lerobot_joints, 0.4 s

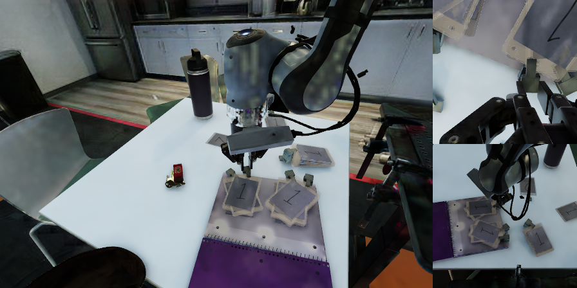R joints 5 42 6 -119 -29 160 93, 537 118 46, 0 -7 -100, 85 53 -4, 20. Camera 403 541 467, 37 -70 -61, -91 -42 -7
{"j1.pos": 4.7, "j2.pos": 42.4, "j3.pos": 5.9, "j4.pos": -119.5, "j5.pos": -29.1, "j6.pos": 159.8, "j7.pos": 92.7, "grip.pos": 23}

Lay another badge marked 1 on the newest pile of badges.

{"j1.pos": 3.4, "j2.pos": 39.2, "j3.pos": 7.2, "j4.pos": -121.1, "j5.pos": -28.4, "j6.pos": 158.2, "j7.pos": 91.2, "grip.pos": 0}
